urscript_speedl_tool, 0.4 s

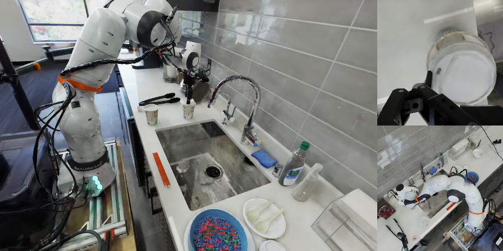R 21 526 1050, -5 100 -1, 12 0 -99, 78. Camera 657, 3 56 83, 100 -5 0

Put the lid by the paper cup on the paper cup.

speedl(in_tool([-0.001, 0.000, 0.000, 0.00, -0.01, 0.00]), a=5)
rq_move(81)
